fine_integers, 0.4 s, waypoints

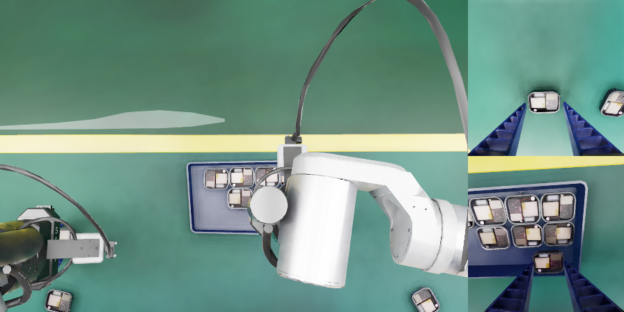R 269 -75 38, 1 1 -100, -1 -100 -1, 44. L 228 314 19, 0 0 -100, -100 0 0, 54. Camera 300 5 709, 11 1 -99, 0 -100 -1
26911,-7524,3784,-31351,109,-153,4409,22785,31361,1851,-22237,22190,-79,5445

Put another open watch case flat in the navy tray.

26665,-7498,2418,-31363,89,-60,3267,22783,31242,1726,-22367,22140,5,3220
